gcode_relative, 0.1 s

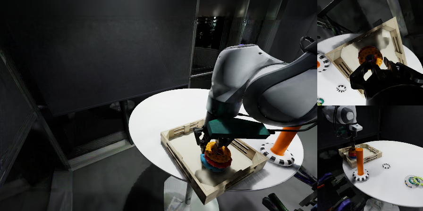R 483 241 74, 2 6 -100, 53 84 6, 39. Camera 285 553 445, 77 -42 -48, -50 -87 -4

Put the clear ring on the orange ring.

G91 G1 X0.1 Y-2.4 Z9.1 A-0.1 B0.0 C0.0 S40.1
